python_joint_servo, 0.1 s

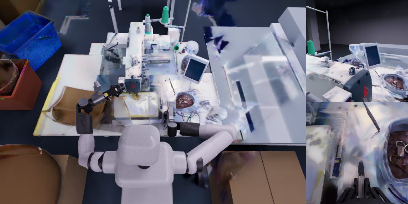R joints 70 56 -111 -126 95 -10 -69, 424 -160 15, 77 0 -64, 1 -100 0, 14. L joints -10 30 -9 -104 -27 28 -58, 496 173 231, 58 -81 -9, -81 -58 0, 19. Camera -109 -28 1208, 45 -1 -89, 1 -100 1
right.servo_j([1.215, 0.973, -1.940, -2.197, 1.663, -0.173, -1.197])
right.gripper.move(0.014)
left.servo_j([-0.171, 0.529, -0.153, -1.809, -0.471, 0.497, -1.017])
left.gripper.move(0.019)

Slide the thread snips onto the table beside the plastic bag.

right.servo_j([1.214, 0.971, -1.941, -2.197, 1.659, -0.174, -1.200])
right.gripper.move(0.032)
left.gripper.move(0.020)
